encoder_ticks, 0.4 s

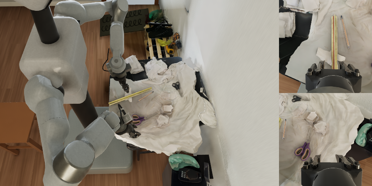R joints 61 29 -138 133 104 -5 31, 346 -204 155, 41 22 -88, 47 -88 0, 47. L joints -4 -47 82 -121 -139 -22 -73, 272 121 76, 16 7 -99, 39 -92 0, 42. Camera 347 -623 1239, 1 52 -85, 100 -1 0
2737,2380,473,3564,3227,1996,2403,47,2001,1514,2979,671,462,1798,1215,42

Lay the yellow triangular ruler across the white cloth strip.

2737,2380,473,3564,3227,1996,2403,47,1930,1647,2994,563,452,1847,1209,42
